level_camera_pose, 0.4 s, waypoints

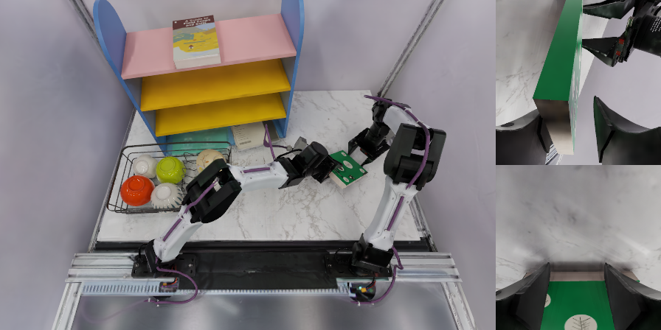R 406 841 504, 2 100 0, 59 -1 -81, 60. L 280 762 416, 67 55 49, 45 -83 32, 41. Camera 859, -3 87 50, 100 3 0
R601710376502600500559499419060 L570691354567555549545417532041

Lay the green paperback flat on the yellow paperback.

R601710376501600499559499420060 L570689355568553550543415531040
